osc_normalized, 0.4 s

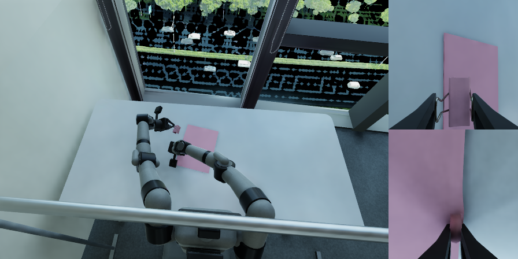R 489 159 16, 33 -7 -94, 19 98 -1, 8. L 603 220 111, 38 -67 -64, -13 -72 68, 32. Camera -108 45 1259, 52 2 -85, 8 -100 2

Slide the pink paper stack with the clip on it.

[-0.132, 0.010, 0.084, 0.003, 0.003, 0.004, 1.00, -0.022, -0.029, -0.019, 0.012, -0.011, -0.004, 0.39]
